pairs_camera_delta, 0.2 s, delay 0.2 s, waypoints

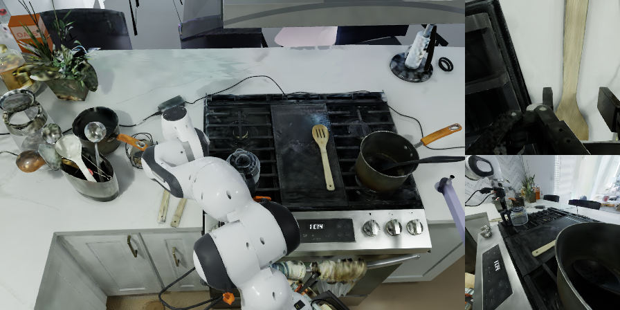R -157 86 1339, 1 59 81, -97 -17 14, 41. Camera 1206, 0 -59 -81

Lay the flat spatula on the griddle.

position x=-3 y=+10 z=+0 rotation rx=+0.4 ry=-0.3 rz=+0.7 grip=+1
